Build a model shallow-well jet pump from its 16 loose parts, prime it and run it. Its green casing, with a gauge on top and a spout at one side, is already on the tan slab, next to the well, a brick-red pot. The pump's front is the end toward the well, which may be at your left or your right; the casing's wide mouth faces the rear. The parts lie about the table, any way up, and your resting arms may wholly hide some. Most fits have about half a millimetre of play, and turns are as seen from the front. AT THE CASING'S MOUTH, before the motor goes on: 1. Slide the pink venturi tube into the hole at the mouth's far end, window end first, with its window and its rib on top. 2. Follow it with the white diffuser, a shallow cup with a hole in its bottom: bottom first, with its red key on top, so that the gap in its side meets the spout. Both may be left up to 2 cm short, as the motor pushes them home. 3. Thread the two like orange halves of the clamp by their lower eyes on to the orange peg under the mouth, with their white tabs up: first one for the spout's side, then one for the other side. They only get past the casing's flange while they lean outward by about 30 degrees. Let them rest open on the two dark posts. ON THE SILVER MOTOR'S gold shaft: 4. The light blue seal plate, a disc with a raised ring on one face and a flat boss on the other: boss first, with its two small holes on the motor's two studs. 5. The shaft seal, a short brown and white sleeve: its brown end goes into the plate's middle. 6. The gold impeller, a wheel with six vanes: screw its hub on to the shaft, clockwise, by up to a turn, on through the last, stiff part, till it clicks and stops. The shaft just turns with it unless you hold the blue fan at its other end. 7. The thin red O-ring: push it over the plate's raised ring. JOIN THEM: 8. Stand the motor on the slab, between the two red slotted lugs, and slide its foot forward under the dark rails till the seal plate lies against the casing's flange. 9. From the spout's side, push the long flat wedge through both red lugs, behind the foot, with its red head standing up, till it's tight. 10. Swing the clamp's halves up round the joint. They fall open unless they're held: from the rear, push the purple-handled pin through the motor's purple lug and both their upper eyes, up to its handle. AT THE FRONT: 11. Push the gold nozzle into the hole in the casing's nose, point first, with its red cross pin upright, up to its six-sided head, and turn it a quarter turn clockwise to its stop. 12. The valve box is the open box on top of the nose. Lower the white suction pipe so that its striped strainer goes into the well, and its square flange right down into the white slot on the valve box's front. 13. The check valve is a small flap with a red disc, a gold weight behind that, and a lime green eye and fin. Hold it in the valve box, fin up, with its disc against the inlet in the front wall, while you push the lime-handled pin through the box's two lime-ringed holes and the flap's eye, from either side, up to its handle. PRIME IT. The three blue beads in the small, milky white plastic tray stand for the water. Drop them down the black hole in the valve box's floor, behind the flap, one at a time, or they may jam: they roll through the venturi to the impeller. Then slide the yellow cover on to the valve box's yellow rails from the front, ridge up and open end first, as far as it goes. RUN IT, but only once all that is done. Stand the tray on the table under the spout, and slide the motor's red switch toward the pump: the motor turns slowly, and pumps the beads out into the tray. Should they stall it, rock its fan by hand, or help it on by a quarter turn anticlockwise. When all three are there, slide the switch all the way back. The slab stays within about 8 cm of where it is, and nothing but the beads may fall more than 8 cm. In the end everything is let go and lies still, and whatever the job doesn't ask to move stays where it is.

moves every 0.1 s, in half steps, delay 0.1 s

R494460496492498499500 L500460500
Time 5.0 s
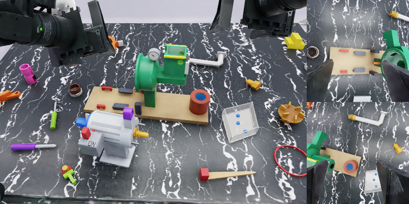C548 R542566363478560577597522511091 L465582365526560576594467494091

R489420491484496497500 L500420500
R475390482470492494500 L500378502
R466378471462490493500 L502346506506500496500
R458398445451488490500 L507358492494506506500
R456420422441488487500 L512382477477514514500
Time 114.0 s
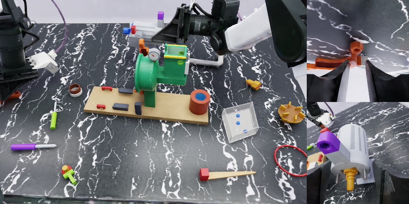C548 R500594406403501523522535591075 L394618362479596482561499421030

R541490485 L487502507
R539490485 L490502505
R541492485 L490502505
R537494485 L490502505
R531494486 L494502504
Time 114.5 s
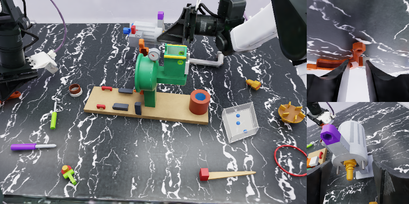C548 R504594406403501524522535591075 L393618363479596483561500421030

R527494486
R523494488
R521494488
R521494488
R519492489
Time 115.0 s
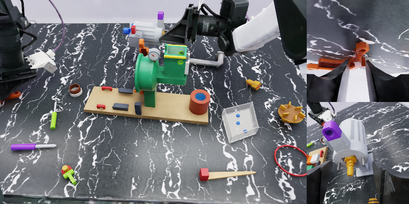C548 R505594405403501523522535591075 L392618363479596484561501421030

R514494495
R506500498
R500506498
R496510498
R498510500
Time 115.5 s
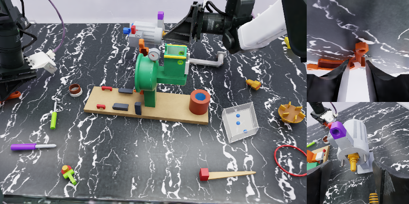C548 R508592404403501523522534591075 L392618363479596484561501421030

R498508500
R498508500
R498506500
R498506500
R498506500
R498506500
R498506500 L500498500500500500470
R498506500 L500498500500500500470
R498506500 L500498500500500500481
R498506500 L500498500500500500489
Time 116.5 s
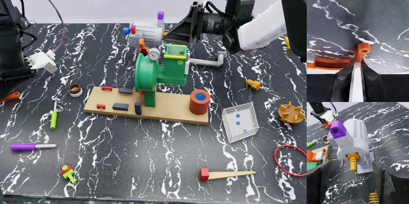C548 R508592404403501523522534591075 L392618363479596484561500421012

R500506500 L500498500500500500489
R500506500 L500498500500498500489
R500506500 L500486500
R500506500 L500474500
R500506500 L500462500
R500506500 L500450504
R500506500 L499454508
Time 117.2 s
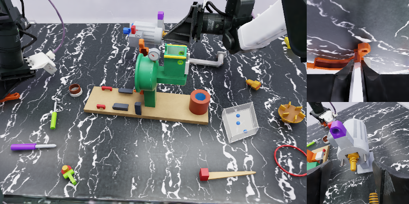C548 R508592404403501523522534591075 L392617362479596481561498421012

R500506500 L499460510506500500490
R500504500 L500468506506500500490
R500504500 L499470508508500501490
R500504500 L499470510508500501490
L499470512508500503490
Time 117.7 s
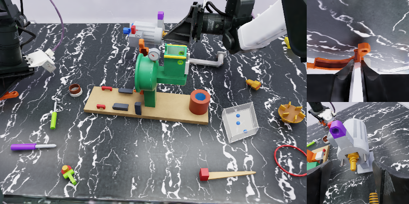C548 R508592404403501523522534591075 L392616362479596480561497421012

L497470512508500503490
L497474512508498503490
L498482506506498500490
L500494502
hold
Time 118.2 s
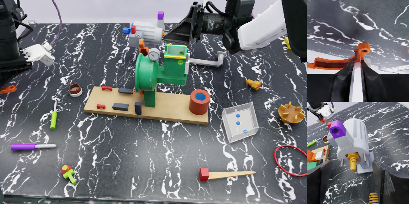C548 R508592404403501523522534591075 L392611363479596484561501421012

L502506498
L500506500
L500506500
L500506500
L500506500
L500506500
L500506500
L500504500
L500504500
L514482495499502484490
L529458490499504468490
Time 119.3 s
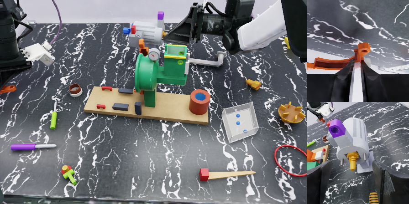C548 R508593404403501523522535591075 L392611363479596484562500421012

L553442484498506454490
L568434477498508446490
L587436467499512442490
L599438464499512440490
L585448471500512452490
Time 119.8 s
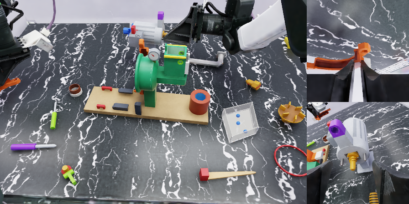C548 R508593404403501523522535591075 L402603361505598483558483420012

L587450471500510452490
L593454471500510450490
L582458474501510456490
L592454475502510452490
L599454472504510450490
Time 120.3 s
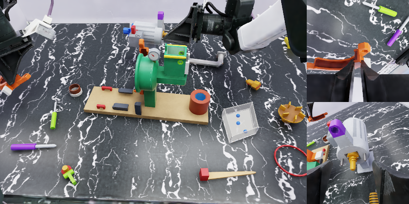C548 R508593404403501523522535591075 L413598357527594481551469420012

L588458475503508456490
L597458472504508452490
L603460464500508448490
L591468465498508452490
L599470462498508450490
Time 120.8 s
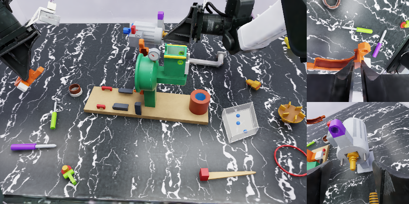C548 R508593404403501523522535591075 L425593355545588482542462418012

L603468462498508448490
L593470463498506452490
L599466464500506448490
L605466464500506446490
L593470465500506450490
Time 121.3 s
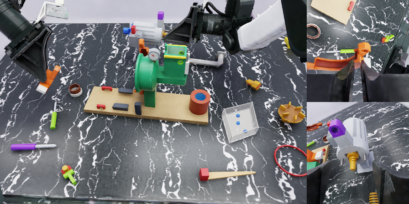C548 R508593404403501523522535591075 L440590350564574478528451418012

L601468468502506448490
L605468470502504444490
L590472473502502450490
L596474477504502446490
L600476482506502444490
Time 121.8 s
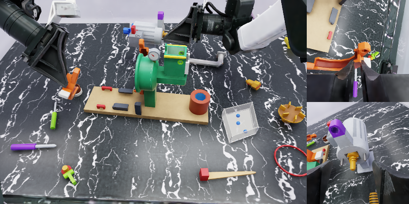C548 R508593404403501523522535591075 L454588345577558473514444419012

L587478485506500450490
L587482485506500448490
L581484490508498450490
L575490490506498452490
L565490493507498458490
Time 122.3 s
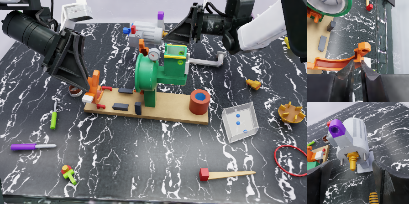C548 R508593404403501523522535591075 L468588341587539471499441419012

L556490498507496464490
L548492500504496470490
L544494499504496474490
L540492497502496478490
L536492497500496480490
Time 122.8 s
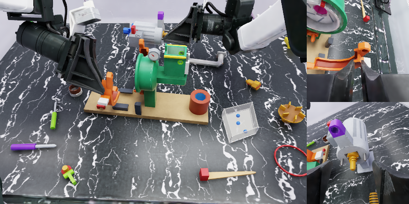C548 R508593404403501523522535591075 L475589340591530471492444417012

L534490497500496480490
L534486497500496480490
L531486494499496482490
L525484494499496482490
L518480495501496484490
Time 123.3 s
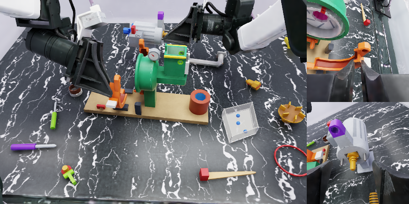C548 R508593404403501523522535591075 L478591340592528471491444418012

L516478495501498484490
L514478495501498484490
L515478493501498484490
L513480493501498486490
L508484495501498490490
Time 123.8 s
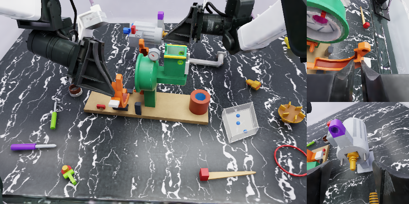C548 R508593404403501523522535591075 L479589340593524472490444418012

L506490500502500494490
L502496502
hold
hold
hold
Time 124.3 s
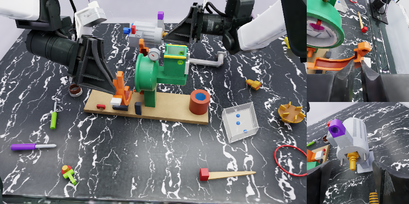C548 R508593404403501523522535591075 L480587340594522473489445417012

hold
hold
hold
hold
L500504502
L500504502
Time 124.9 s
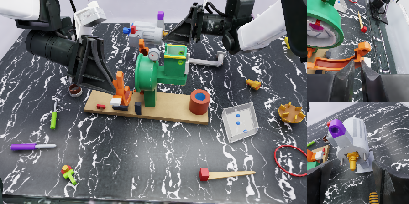C548 R508593404403501523522535591075 L480587339594521473488445417012

L500504502
L500504502
L500506502
L500506502
L500506500
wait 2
